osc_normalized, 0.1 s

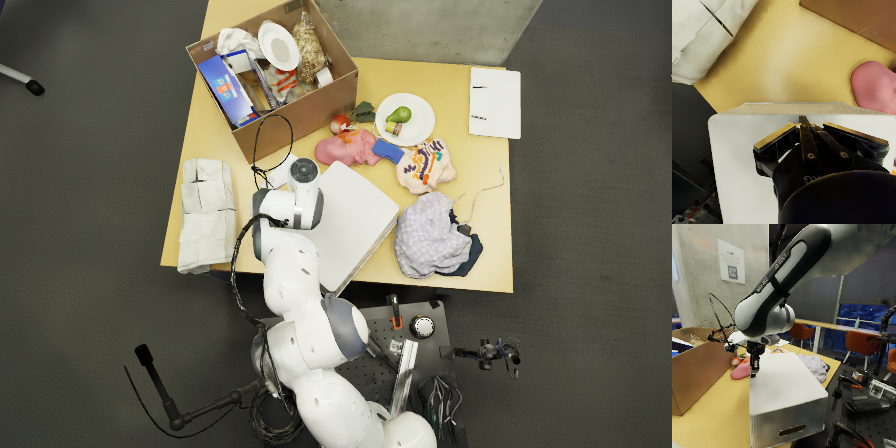R 690 159 173, 10 9 -99, 75 -66 2, 0. Camera 276 76 1428, 25 -2 -97, -6 -100 0

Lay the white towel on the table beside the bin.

[0.014, 0.010, -0.014, 0.003, 0.002, -0.003, 1.00]
